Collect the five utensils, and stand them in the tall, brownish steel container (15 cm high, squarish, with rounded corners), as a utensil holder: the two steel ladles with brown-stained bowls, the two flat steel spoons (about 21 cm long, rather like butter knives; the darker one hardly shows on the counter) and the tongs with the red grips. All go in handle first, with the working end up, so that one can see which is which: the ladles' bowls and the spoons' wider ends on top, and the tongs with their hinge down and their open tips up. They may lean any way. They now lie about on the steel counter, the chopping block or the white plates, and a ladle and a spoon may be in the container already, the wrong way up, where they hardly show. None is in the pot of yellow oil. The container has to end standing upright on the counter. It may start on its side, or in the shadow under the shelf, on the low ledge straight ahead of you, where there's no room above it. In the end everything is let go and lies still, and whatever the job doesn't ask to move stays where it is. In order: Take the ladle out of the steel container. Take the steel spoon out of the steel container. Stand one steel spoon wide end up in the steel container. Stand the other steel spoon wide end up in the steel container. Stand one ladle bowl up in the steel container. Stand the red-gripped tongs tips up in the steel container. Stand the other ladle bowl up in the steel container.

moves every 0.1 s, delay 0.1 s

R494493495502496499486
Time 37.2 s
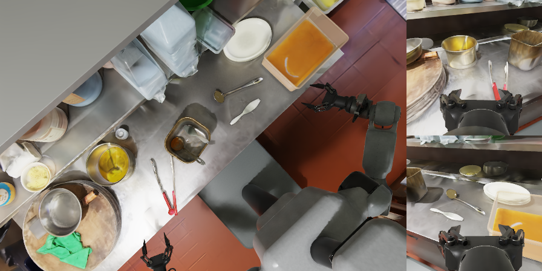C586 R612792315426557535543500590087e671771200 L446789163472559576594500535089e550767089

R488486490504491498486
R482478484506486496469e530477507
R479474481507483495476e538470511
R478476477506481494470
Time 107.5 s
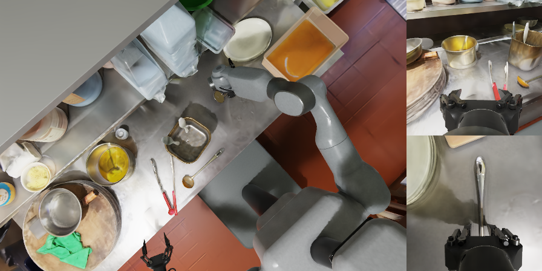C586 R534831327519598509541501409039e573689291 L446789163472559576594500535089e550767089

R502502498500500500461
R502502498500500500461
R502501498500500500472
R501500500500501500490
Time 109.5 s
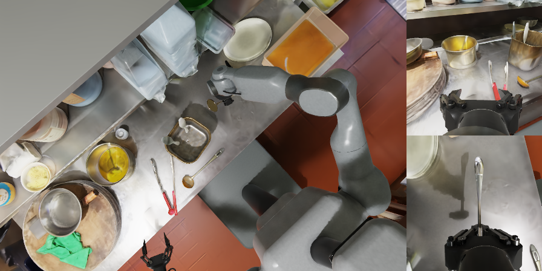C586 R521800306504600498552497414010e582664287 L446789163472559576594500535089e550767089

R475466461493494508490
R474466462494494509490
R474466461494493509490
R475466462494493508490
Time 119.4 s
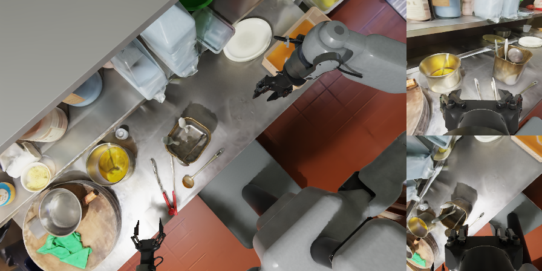C586 R547721294471593479595528489053e654653281 L444775188497556583599492508089e516744075

L508502532495509491500e445451499
L510507531494508490500e444448506
L510511529492506490500e444446514
L510516526489505489500e446445522
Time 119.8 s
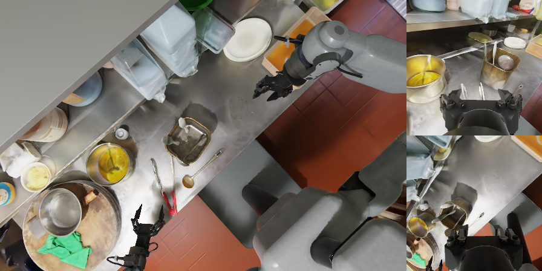C586 R547721294471593479595528489053e654653281 L448776202514560578598479498089e493723078

L511520524487504489500e447444531
L508524521486502491500e451444539
L508528518484500492500e455446546
L506530516483499493500e460449554
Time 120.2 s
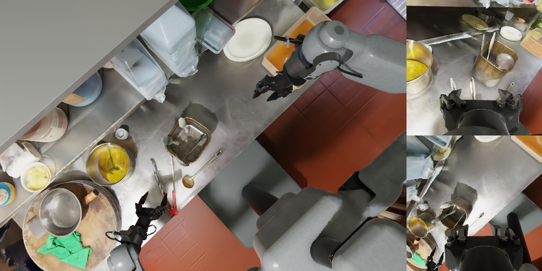C586 R547721294471593479595528489053e654653281 L452785214527572564593463502089e472698096

L503532510481498495500e466451560
L500533508481497497500e472456566
L499534505480497499500e478461569
L495533502480497501500e485466572
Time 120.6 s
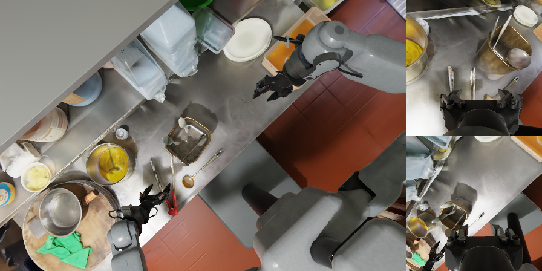C586 R547721294471593479595528489053e654653281 L453796218529584546591461514089e461683119

L493531501481496503500e491471572
L491529500482496505500e498476571
L490526500483497506500e503481570
L489523500485497507500e508485567
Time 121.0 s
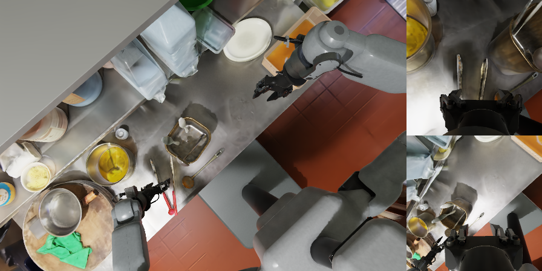C586 R547721294471593479595528489053e654653281 L450807220522594525592471528089e459672147

L488520500486497508500e511489562
L488516501487497508500e514493557
L488512503489498508500e516495552
L489510504491499508500e517497546
